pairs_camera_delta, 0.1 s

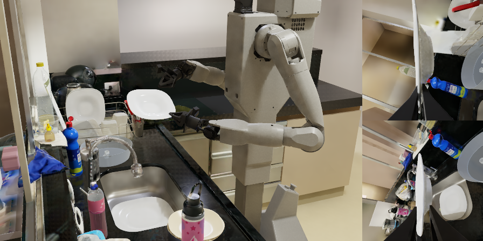R -106 -182 1977, -62 49 -62, -21 65 73, 18. L -46 -29 1831, -89 -35 28, -12 79 60, 5. Base. Camera 1025, 0 -94 -34

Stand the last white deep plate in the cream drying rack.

R: position x=+2 y=+4 z=-2 rotation rx=+0.0 ry=+0.0 rz=-0.4 grip=+14 | L: position x=+0 y=+0 z=+0 grip=-4
